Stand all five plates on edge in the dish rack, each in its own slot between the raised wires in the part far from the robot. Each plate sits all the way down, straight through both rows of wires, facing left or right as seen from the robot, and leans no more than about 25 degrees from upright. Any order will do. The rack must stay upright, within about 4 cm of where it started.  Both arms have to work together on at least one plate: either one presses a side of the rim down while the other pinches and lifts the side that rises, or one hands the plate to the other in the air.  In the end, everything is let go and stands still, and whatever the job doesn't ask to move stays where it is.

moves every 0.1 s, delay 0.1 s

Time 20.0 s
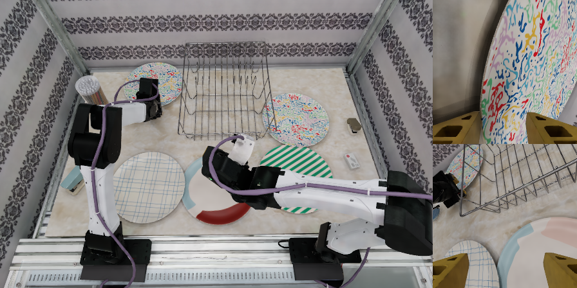C560 R498669340474557578583554488059 L435707419488572569491430571032

R473519471491499517506 L500493529509502498500
R473517471491499517500 L500491532513502499500
R474515472491500517500 L500488525517502499495
R475514473492500516500 L502486515519502500495
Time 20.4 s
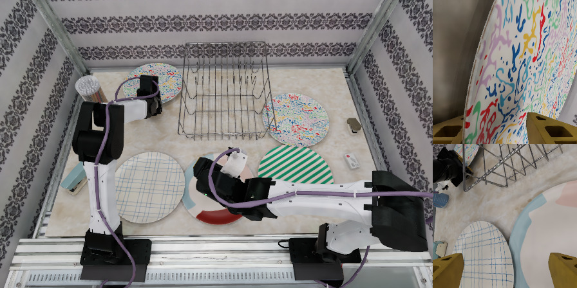C560 R491676332465559573575564485066 L434707425488569571492428569032

R477513474492500515500 L503487506519502500481
R478512475492500515500 L503487500518502501484
R479511476492500514500 L505477498520501501484
R479511476492500514500 L506471495520501501488
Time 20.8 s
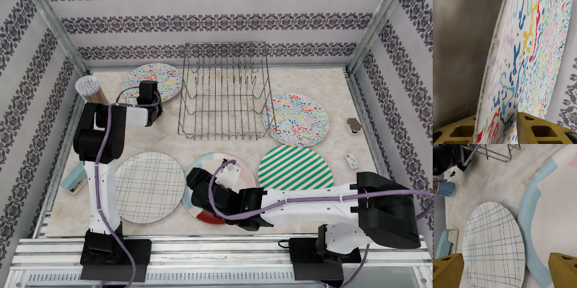C560 R484681325456559568565573480066 L434706426488555583493417555014

R480510477493500513500 L506460490519501501487
R482510477493500512500 L506460483515502502492
R486506482494500509500 L505462484512501502494
R488505484495500508500 L503448487511501504494
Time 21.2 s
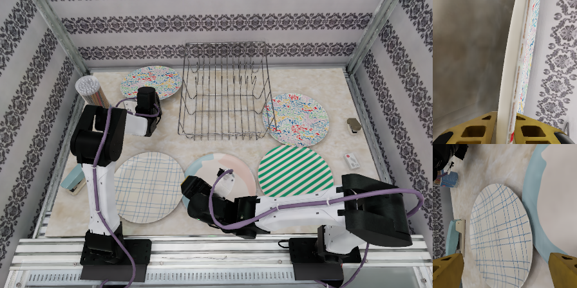C560 R478684320450558564558578475066 L433702422486545588494411545007

R489505485495500507500 L503435489511501507494
R488506483495500507500 L502423488511501509494
R491506485496499505500 L502431491510501507495
R492506485496499505500 L502433491508501508495
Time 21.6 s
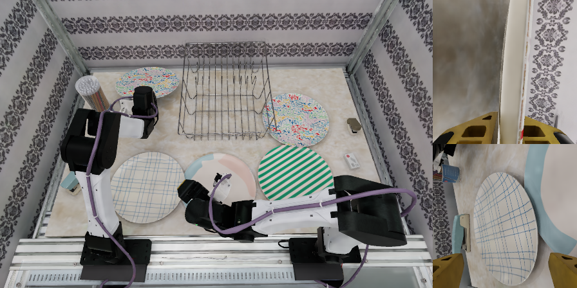C560 R476685317447557563554580473066 L432692419483542589500409542006

R492506485496499506500 L501439488506501509495
R490507483496499506500 L500438484504501511495
R492506485496499505500 L502442487505501509495
R491505485496499505500 L503438488506501509495
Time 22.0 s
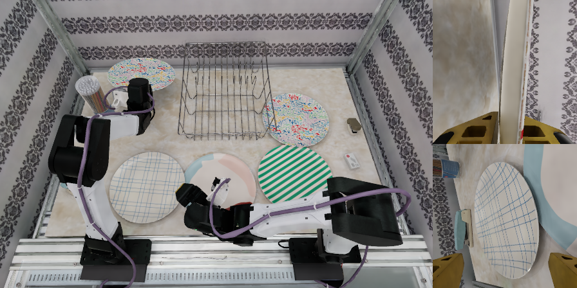C560 R474687315444556561550582471066 L430679416480539590508409541006

R491505485496500505500 L504437490507501509495
R491507484496499505500 L505431490507501510495
R492506485497499504500 L505432494509501508495
R492504486497500505500 L508424495511501508495
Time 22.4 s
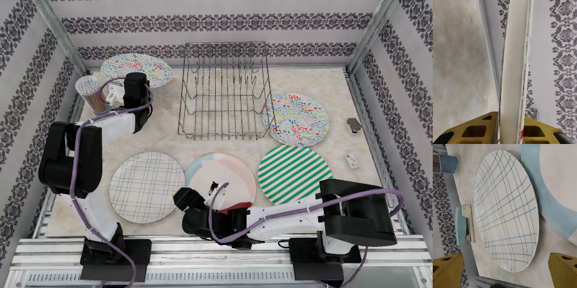C560 R471689312442556559547583469066 L429671413476539589517412543006

R492504486496500505500 L510421494512502509495
R492505485496500505500 L512419493512503510495
R493504487497500504500 L511427493512503508495
R494503488497499504500 L516429489511503510495
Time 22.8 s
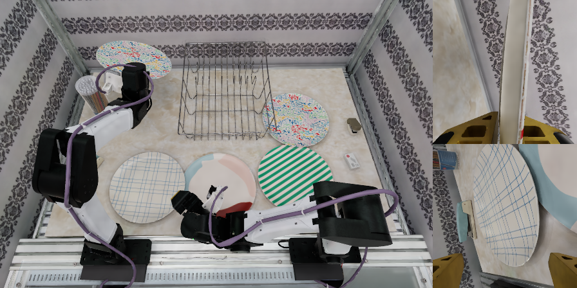C560 R469690310440555558543584466066 L431656413474533591528413540006

R495502490498499503500 L522432484510504512495
R496502490498499503500 L528432481509505513495
R498503491 L533438475507507514495
R499503491 L535445471505507514495
